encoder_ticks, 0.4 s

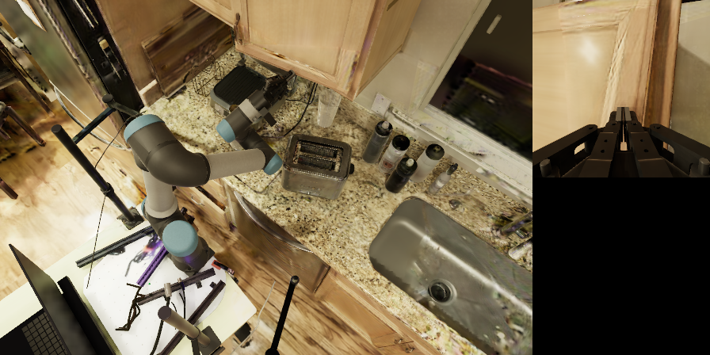R joints -191 -78 117 -241 -93 89, 595 7 510, 89 -23 38, 37 -10 -92, 1. Camera -110 -497 1435, 35 30 -89, 65 -76 0
-124,1162,3377,-698,986,3056,1

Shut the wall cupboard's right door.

-108,1156,3345,-604,987,3061,0
